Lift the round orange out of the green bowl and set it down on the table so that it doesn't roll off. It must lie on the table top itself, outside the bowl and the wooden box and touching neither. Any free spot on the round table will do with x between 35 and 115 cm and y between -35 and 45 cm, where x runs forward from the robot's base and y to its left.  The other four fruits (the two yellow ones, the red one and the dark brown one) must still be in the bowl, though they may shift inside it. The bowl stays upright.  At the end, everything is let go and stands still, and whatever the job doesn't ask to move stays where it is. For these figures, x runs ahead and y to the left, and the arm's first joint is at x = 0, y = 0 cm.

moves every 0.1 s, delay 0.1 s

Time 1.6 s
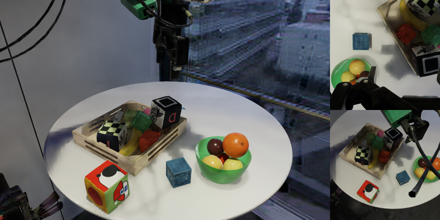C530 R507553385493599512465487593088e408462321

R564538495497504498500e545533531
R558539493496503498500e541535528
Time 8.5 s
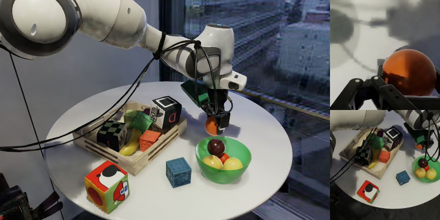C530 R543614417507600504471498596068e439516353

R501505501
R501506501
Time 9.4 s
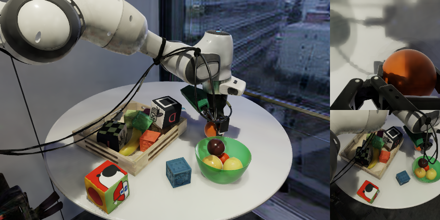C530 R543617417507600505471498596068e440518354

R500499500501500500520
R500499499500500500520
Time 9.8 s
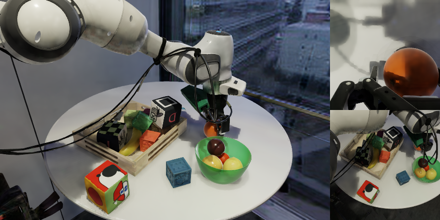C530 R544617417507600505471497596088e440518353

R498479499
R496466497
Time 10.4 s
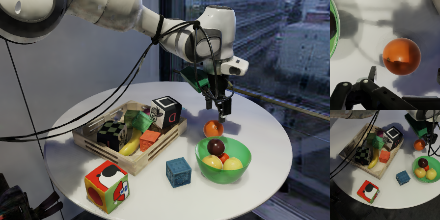C530 R542598416507600506471496596088e437506352

R499496498
R500503499
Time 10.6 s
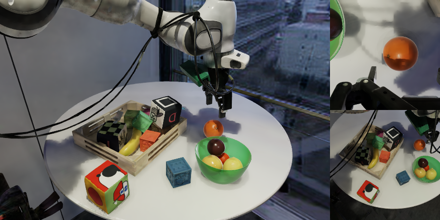C530 R542597416507600506471497596088e436505352

hold
hold
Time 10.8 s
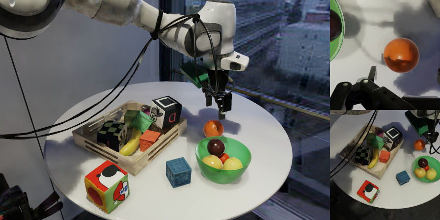C530 R542597416507600506471497596088e436506352

hold
hold
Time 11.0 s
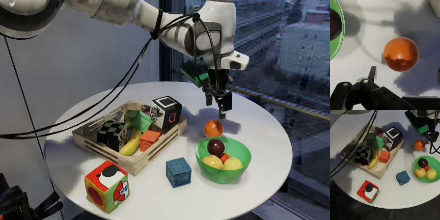C530 R542597416507600506471497596088e436505352

hold
hold
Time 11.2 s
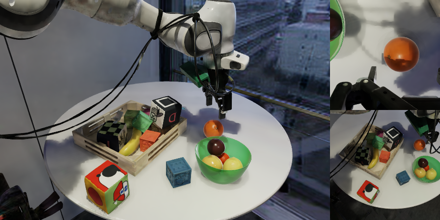C530 R542597416507600505471497596088e436505352

hold
hold
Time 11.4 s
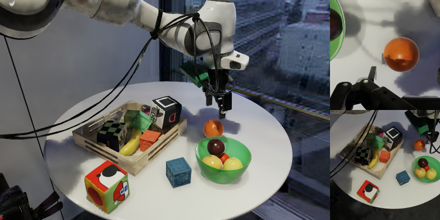C530 R542597416507600505471497596088e436505352

hold
hold
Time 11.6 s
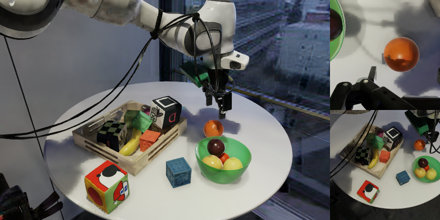C530 R542597416507600505471497596088e436505352

hold
hold
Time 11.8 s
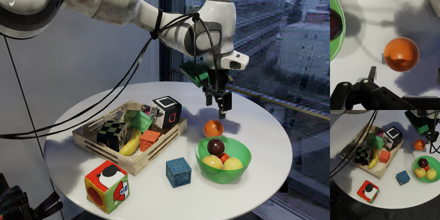C530 R542597416507600505471497596088e436505352

hold
hold
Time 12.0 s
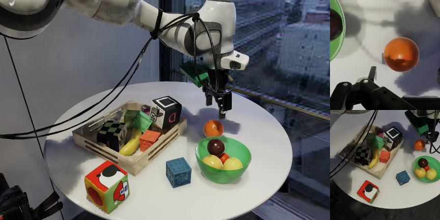C530 R542597416507600505471497596088e436505352

hold
hold
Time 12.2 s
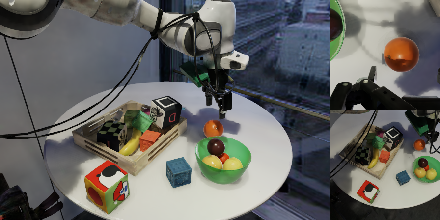C530 R542597416507600505471497596088e436505352

done
